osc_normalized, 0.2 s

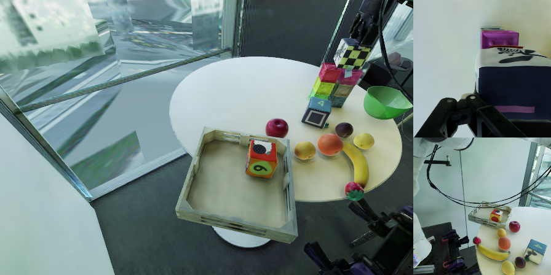R 623 -365 230, -2 2 -100, -71 70 3, 66. Camera 315 448 518, 58 -38 -72, -55 -84 0

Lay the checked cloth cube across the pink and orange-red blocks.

[-0.002, 0.002, -0.003, 0.000, 0.000, 0.000, 0.41]
